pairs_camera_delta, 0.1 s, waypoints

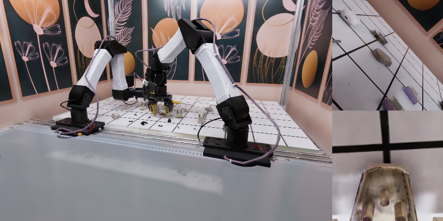R -25 14 935, 0 96 28, 93 10 -34, 53. L -39 -98 1094, 100 1 -2, -1 -48 -87, 65. Camera 295, 0 -96 -28

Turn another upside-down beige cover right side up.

R: position x=+5 y=-33 z=-12 rotation rx=+0.0 ry=+0.1 rz=+0.6 grip=+1 | L: position x=+0 y=+0 z=+0 rotation rx=+0.2 ry=+0.2 rz=-0.3 grip=-1
